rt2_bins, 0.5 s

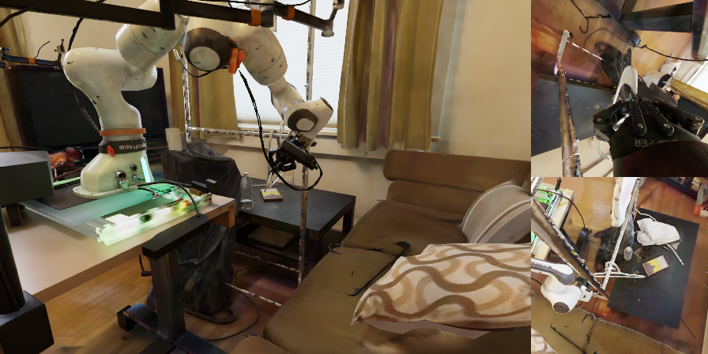R 462 -247 294, -3 62 -78, -51 67 55, 7. Camera -520 -850 596, 81 52 -27, 54 -84 0

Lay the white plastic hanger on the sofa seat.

0 128 128 127 128 128 128 255
